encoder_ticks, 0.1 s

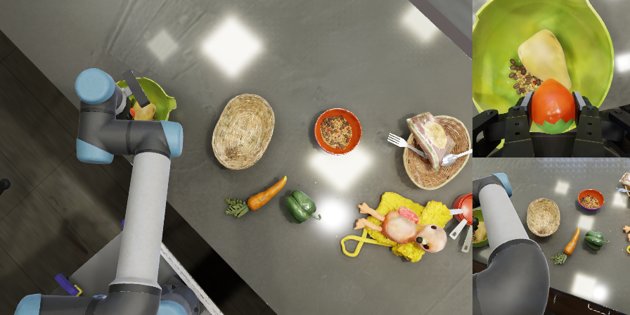R joints -139 -80 100 -110 -90 57, 319 457 143, 0 0 -100, -27 -96 0, 36. Camera 333 63 1367, 9 8 -99, 69 -72 0
469,1138,3185,799,1023,2698,36

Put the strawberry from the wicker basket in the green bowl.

510,1142,3167,813,1023,2807,0
